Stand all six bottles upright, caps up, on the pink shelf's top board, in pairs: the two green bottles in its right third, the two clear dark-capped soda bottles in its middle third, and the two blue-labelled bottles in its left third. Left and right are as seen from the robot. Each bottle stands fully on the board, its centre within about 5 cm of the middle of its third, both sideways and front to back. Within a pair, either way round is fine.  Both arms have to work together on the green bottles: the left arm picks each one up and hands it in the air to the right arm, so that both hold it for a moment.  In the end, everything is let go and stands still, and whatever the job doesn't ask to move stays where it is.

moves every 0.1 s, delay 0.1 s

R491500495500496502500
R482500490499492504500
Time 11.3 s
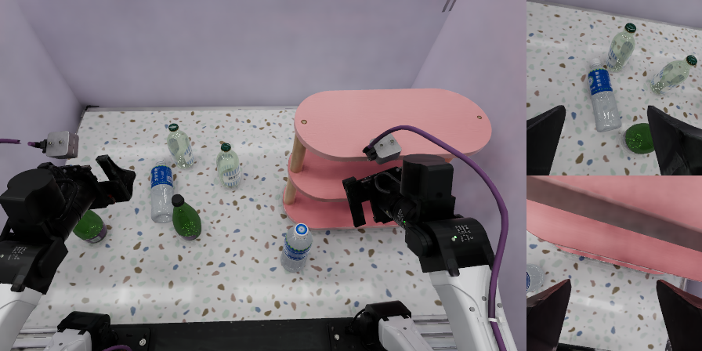C557 R557648333490562578594480528087 L420645344508531595598478499087

R473499485500488505500
R467498482501485506500
R461496480502483508500
R458495480502483509500
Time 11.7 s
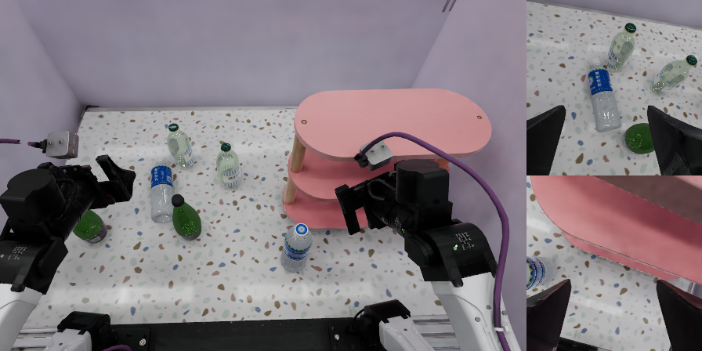C557 R550647329480561576591482538087 L420645344508531595598478499087

R449492480503479512500
R441490479505476513500
R431492477506469516500
R423492476508463518500
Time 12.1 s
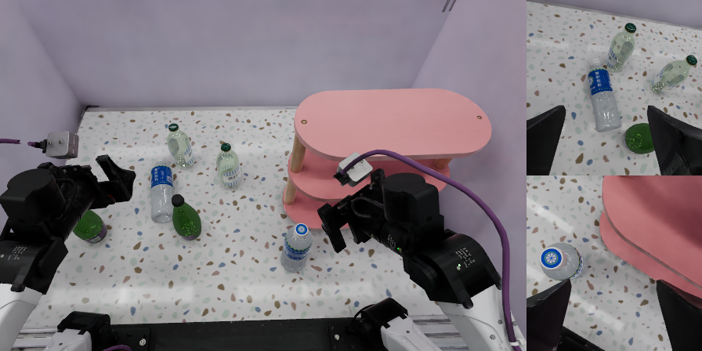C557 R533647320454557568577488562087 L420645344508531595598478499087

R437502474507459519500
R452510470506457519500
R480514468506462517500
R499512466508466516500
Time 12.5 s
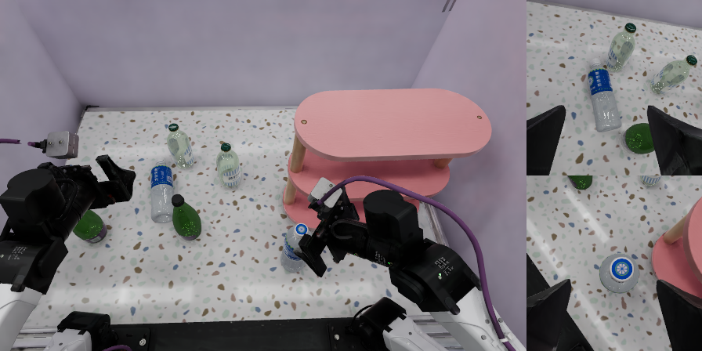C557 R521654313429550549556498583087 L420645344508531595598478499087

R510505471511473515500
R515506473511477514500
R513508476509481511500
R510510478508484509500
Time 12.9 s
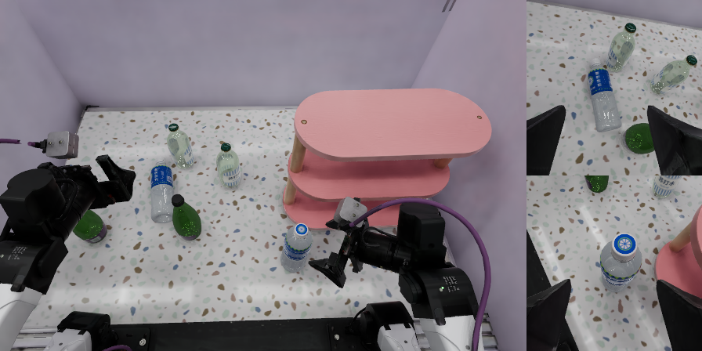C557 R528657310419538544546494589087 L420645344508531595598478499087

R509508484506488509500
R510504492505492509500
R510504498503496510500
R510505503501499511500
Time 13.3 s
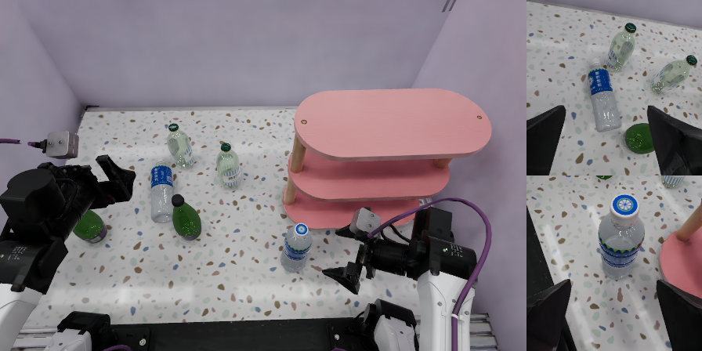C557 R536666309415536539541499591087 L420645344508531595598478499087

R499502503503498509500
R490501501504498508500
R488496499504499506500
R490493501503500506500
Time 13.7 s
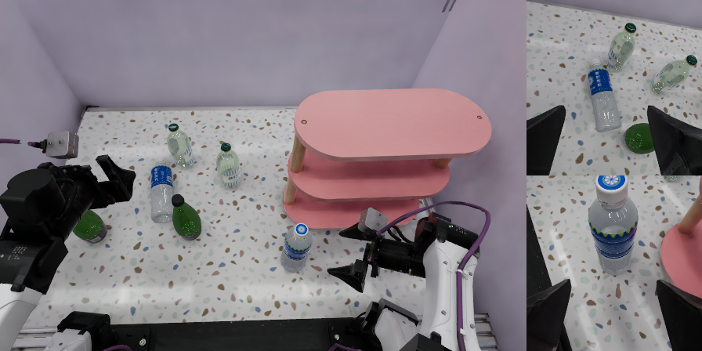C557 R537670309413534536538499592087 L420645344508531595598478499087

R494491502501501507500
R494492502499501508500
R494492500499501508500
R494492500499501508500
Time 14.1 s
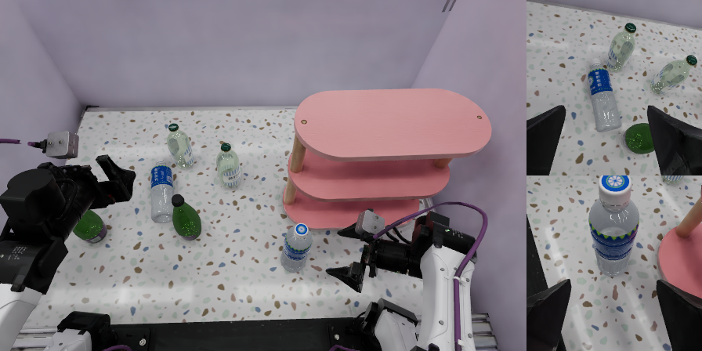C557 R537669310413534537538497592087 L420645344508531595598478499087

R494492499499501507500
R495494498499501506500
R496497498498501504500
R497499497497500503500
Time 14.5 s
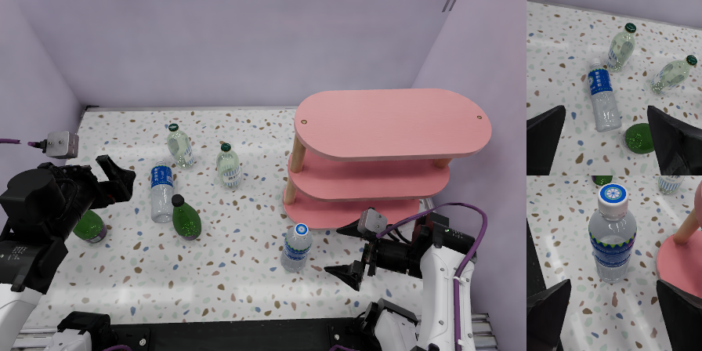C557 R536667310412528538539498592087 L420645344508531595598478499087

R499500498
hold
hold
hold
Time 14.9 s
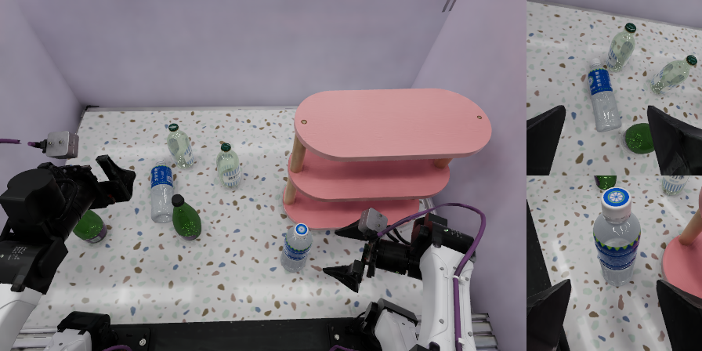C557 R535667310411528537539503592087 L420645344508531595598478499087

R501500501502500498500
R501500501502500498500
R501500501502500498500
R502504513502503498500
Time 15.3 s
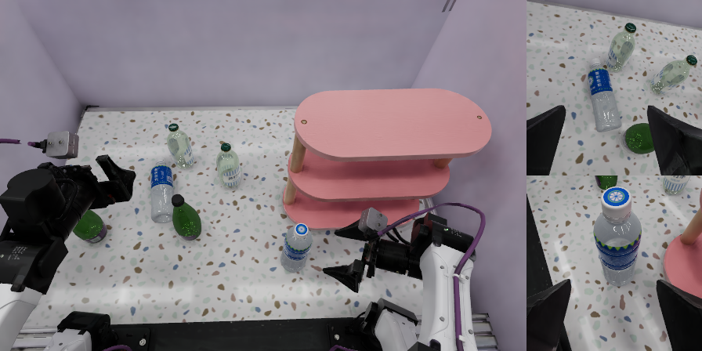C557 R535667309411528537539503592087 L420645344508531595598478499087

R502508525501506499500
R498512527501507499500
R495512527501507500500
R493510528502508500500
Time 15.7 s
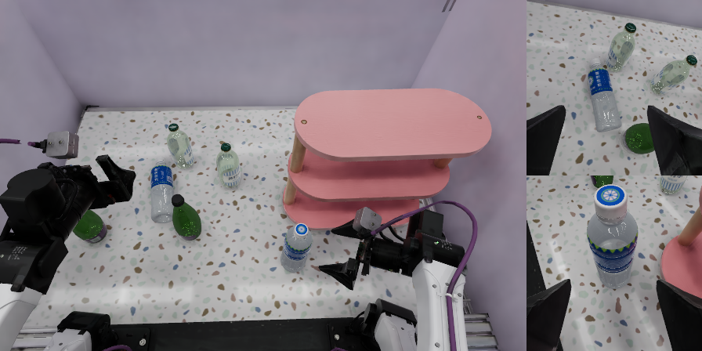C557 R533670312412527538540501592087 L420645344508531595598478499087

R492510530504509499500
R489509532506510499500
R487507535508511500500
R482507534508510501500
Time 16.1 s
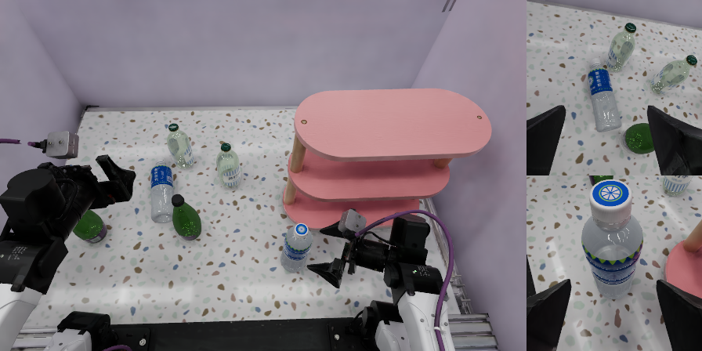C557 R527676314412527538540500592087 L420645344508531595598478499087

R479507532508509501500
R480507527507507501500
R483507523505506500500
R488507517503505500500
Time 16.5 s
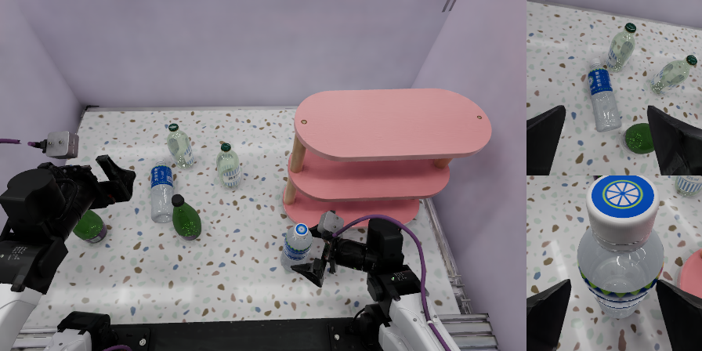C557 R518684316411528535537502593087 L420645344508531595598478499087

R491507511502503499500
R495503510503503499500
R499498511504504500500
R501495512505505500500
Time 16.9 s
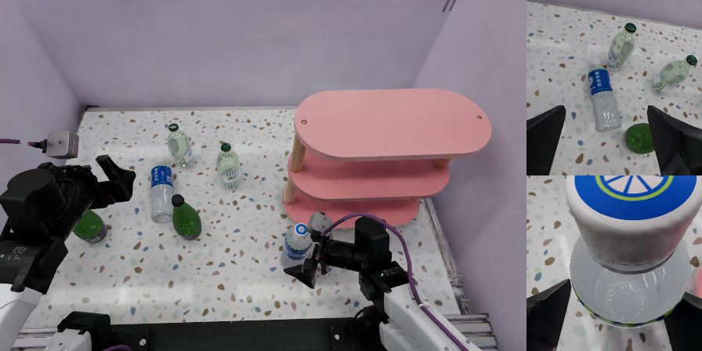C557 R516688316410531532535505593087 L420645344508531595598478499087

R502494512505505500500
R502495512505505500500
R502495512505505500500
R501495510505504500500
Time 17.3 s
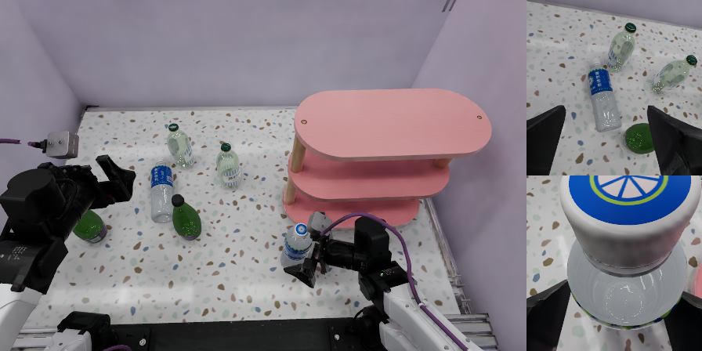C557 R516687316411531534537505593087 L420645344508531595598478499087

R501496507504503500500
R500498504502502501500
R500499502
hold
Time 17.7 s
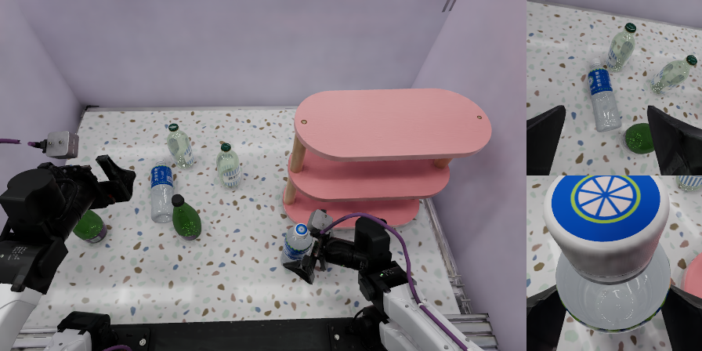C557 R516687319412529537540502592087 L420645344508531595598478499087

hold
hold
hold
hold
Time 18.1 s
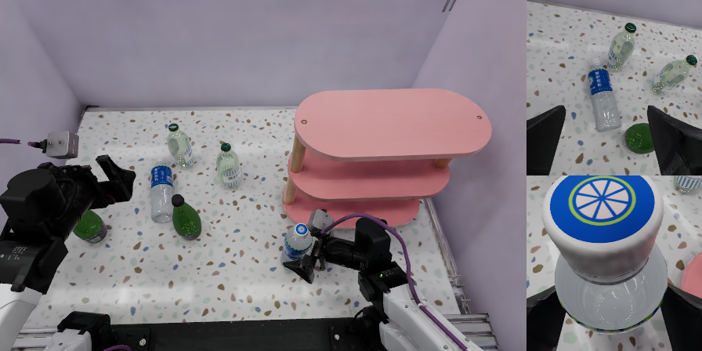C557 R516686319412528538540501592087 L420645344508531595598478499087

R500500499500499500460
R500500499500499500460
R500500499500499500460
R500500499500500499460
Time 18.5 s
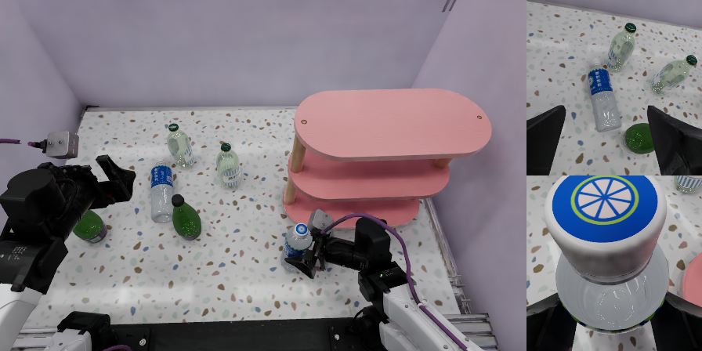C557 R516686319412529538540501592063 L420645344508531595598478499087

R500500499500499499460
R500500499500499499460
R501492497497500499490 L507503495499508502500
R502483495494501498490 L515506490497515505500
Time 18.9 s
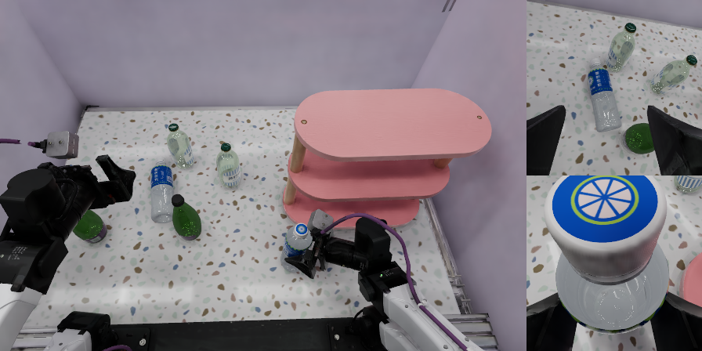C557 R516686319412529538540501592063 L420645344508531595598478499087

R504460500495505498490 L521509484497524508500
R505436508498509499490 L524511480496529510500
R505410514504516501490 L523509477497531510500
R504389517511521503490 L521508475497532510500
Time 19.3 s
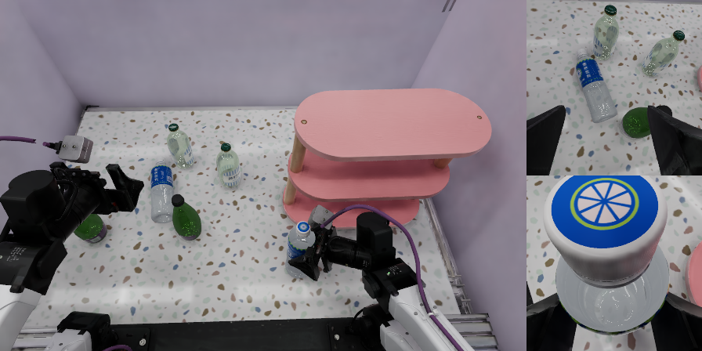C557 R518679318417538540546509588063 L426648340526537589596484478087

R503381514514523505490 L521506474498532510500
R504382511514523507490 L520503474499532510500
R507390511510524506490 L520498475500531510500
R509395513508524506490 L519494477501530510500
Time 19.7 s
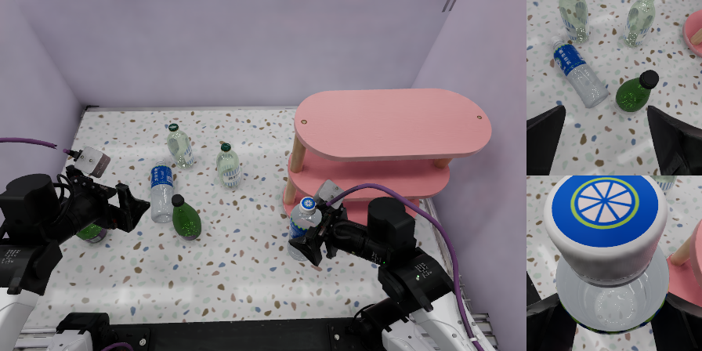C557 R517655318423535553558502582063 L431652333543543579590490457087

R511398514506525504490 L518494481501528509500
R512398515507525504490 L516496483501526508500
R512400515507524504490 L515495489502522506500
R512401514508523504490 L514494494503518505500
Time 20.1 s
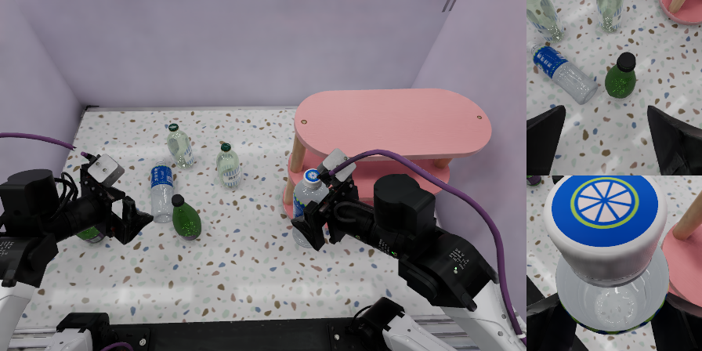C557 R518633319434541563570500572063 L435653329556549567578497437087

R511403512509520506490 L515494501503514503500
R508405511510518507490 L517495505504510502500
R506416510510515509490 L518498504502508500500
R505426509510513510490 L515500504502506499500
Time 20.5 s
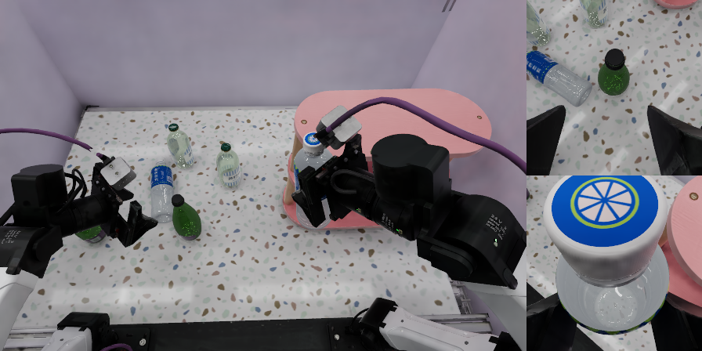C557 R517611321445544571578496563063 L439655328562552558569499427087

R502432508511510512490 L508499504502503499500
R499433507512507514490 L503500504
R499440506513506514490 L502500503
R501449506512506514490 L502500502
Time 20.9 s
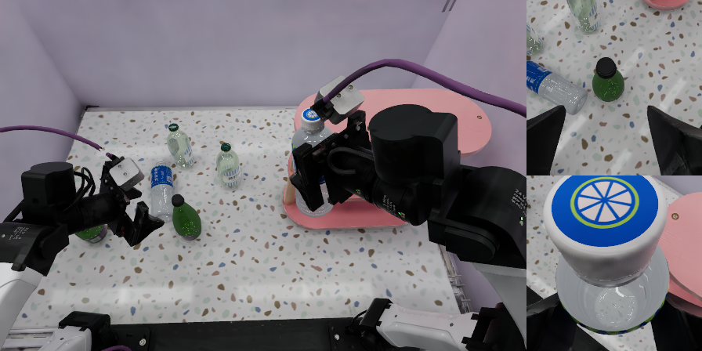C557 R515603322448544573580495560063 L441655329564551557567500425087

R504457505512506514490 L501500502
R505460506511506513490 L501500502
R504458506512505514490
R503458506512505514490
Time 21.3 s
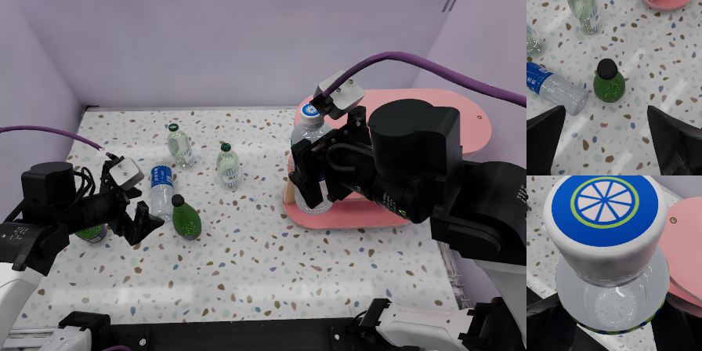C557 R515602321448544573580495560063 L441655329564550558567501425087

R502459506511504514490
R500463505510503513490
R497469505509502511490
R496477505507501509490
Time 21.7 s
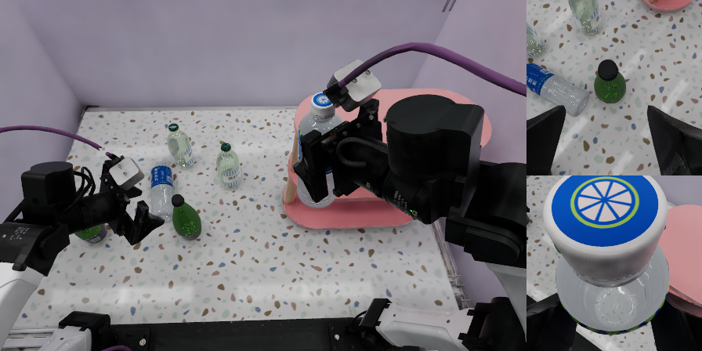C557 R517595322449537577583497556063 L441655330564550558567501426087

R495484504505500507490
R495489503504499505490
R496493502503499503490
R497497501
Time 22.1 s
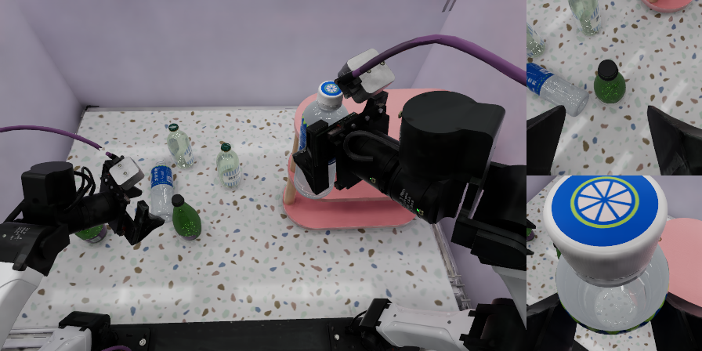C557 R516591323447530579583499555063 L441655330564550558567501426087

R497502500
R498505500
R498506500
R498506500
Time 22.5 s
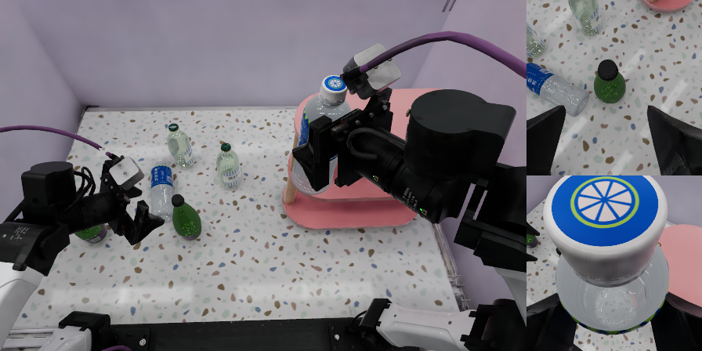C557 R516590323447528580583500555063 L441655330564550558567501426087

R498506500
R498506500
R499505500
R499504500
R500502500
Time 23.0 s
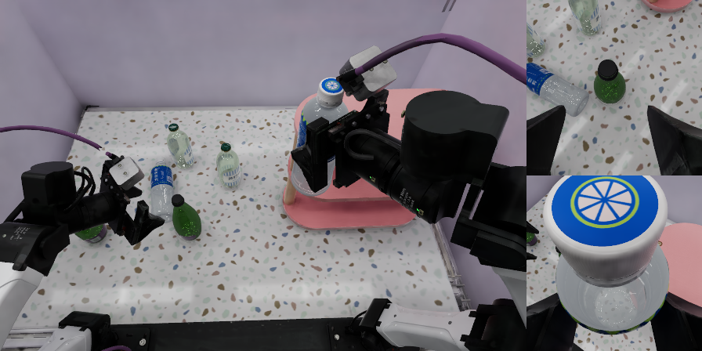C557 R516591323447529580583499556063 L441655330564550558567501426087

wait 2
R497497506499495499490 L504500512504498499500
R495494513499491499490 L508500524508495498500
R502485537501494501490 L517510532508495498500
R510477558503499502490 L522518536507495499500
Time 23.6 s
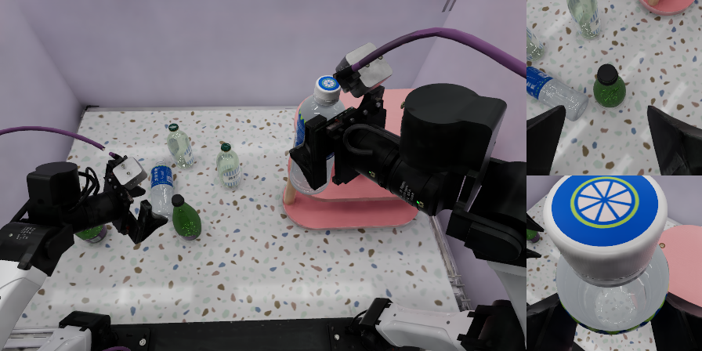C557 R516591328445531577581500558063 L444657332565548559567501425087

R519479572506504503490 L523522533504496499500
R523482579509506504490 L521522529503496500500
R523494571509505503490 L515515522503496500500
R523500565508505503490 L511508518504497500500
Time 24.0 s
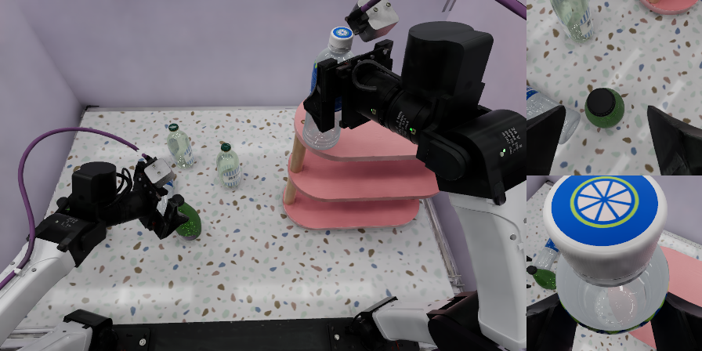C557 R525590352455530584588500547063 L453669338566551555565498424087

R521510554502505501490 L507505514503497501500
R520517546496505500490 L504506510501498501500
R514498539497505500490 L501504507
R510475532501504500490 L499500506
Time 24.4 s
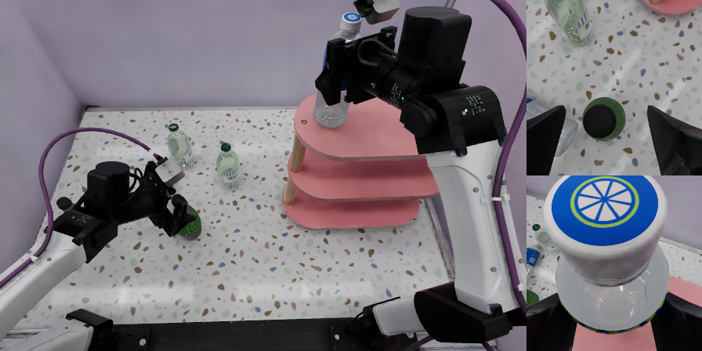C557 R531596368462532587592501540063 L455671340566552555565498424087

R507473524506503501490 L498498506502498501500
R506481516510503502490 L498497506502498501500
R508504501506502501490 L498497505502498501500
R508513495503502501490 L498496505502498501500
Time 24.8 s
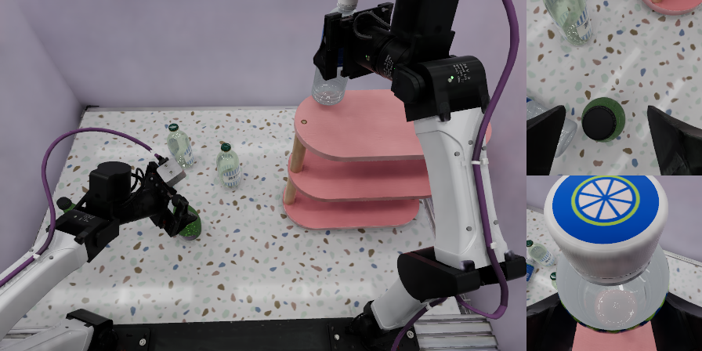C557 R530596377463532587592501539063 L455672340566552555565498424087

R508504490503502501490 L498496505503498501500
R508508489499502500490 L499496504
R508508492497502500490 L500496504
R507508494497502499490 L500496502
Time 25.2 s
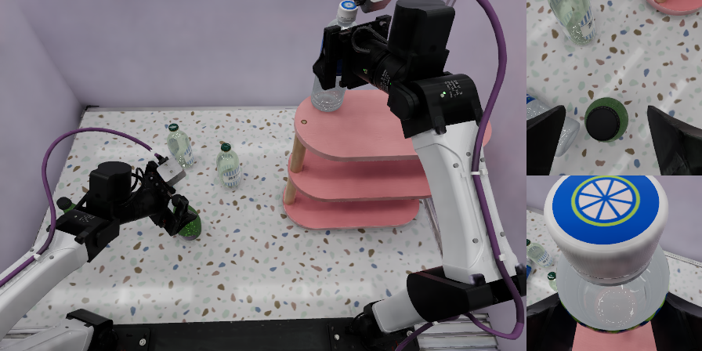C557 R531596376462527589592500539063 L455672341564552556566499425087

R507508494496502499490 L500497501
R507508494496502499490 L500497501
R507508494496501499490 L500498500
R506508494496501500490 L500498500
R506508494496501499490 L501498500
R506508495496501499490 L501498500
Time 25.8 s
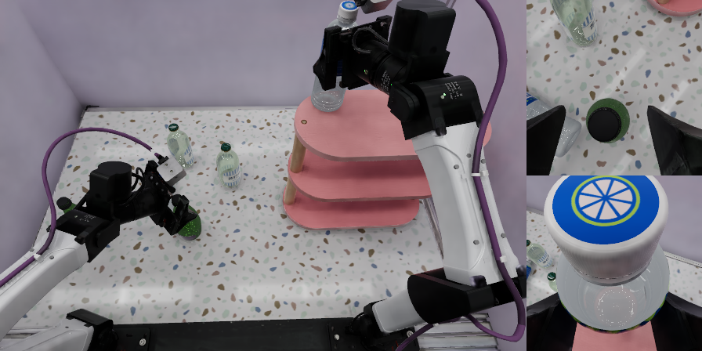C557 R531596376463527589592500539063 L454672341564552557567500426087

R505508496496501499490 L501498500
R503508496497501499490 L500498500
R502508497497500499490 L500498500
R501507498497500499490 L500498500
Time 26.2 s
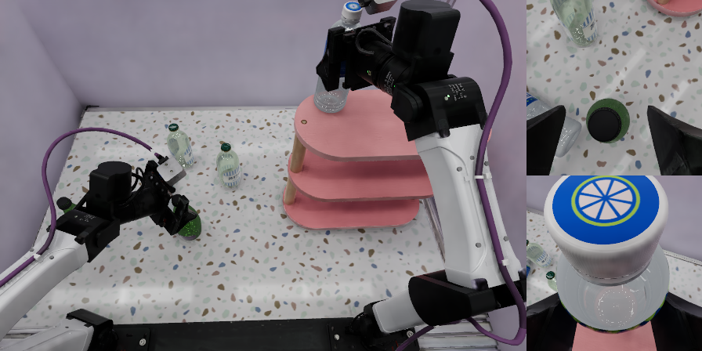C557 R533596375464527589593500538063 L454671341564551557567500426087

R499507499497500499490
R499507500
R499507500497500500490
R499507500
R499507500
R499506500
R499506500
R499506500
R499506500
R499506500
R499506500
R499506500
R499506500
R499506500
R499506500
R499505500
R499505500
R499505500
R499505500
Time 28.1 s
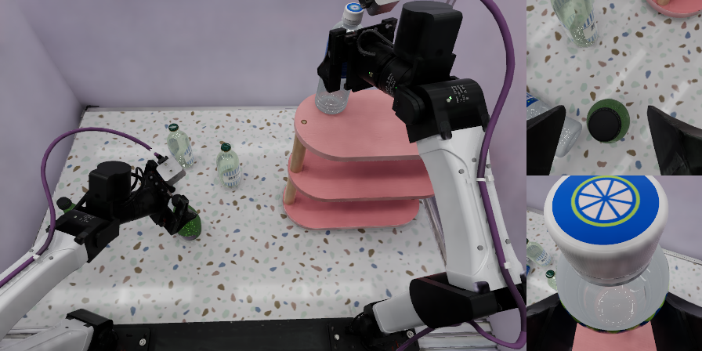C557 R533596374464528589593500538062 L455671341564551557567500426087

R500505501
R500505501498500499525 L500500500499500500460
R500505501498500499525 L500500500499500500460
R499505501498500499524 L500501500499500500460
